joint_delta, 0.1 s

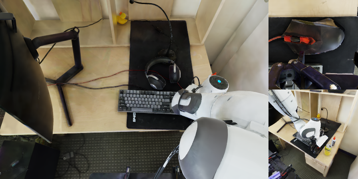R joints -29 23 4 -134 -3 155 -110, 465 -211 47, -2 1 -100, -100 5 2, 89. Camera 167 87 936, 45 0 -89, 0 -100 0

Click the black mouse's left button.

R502531497515495525501500
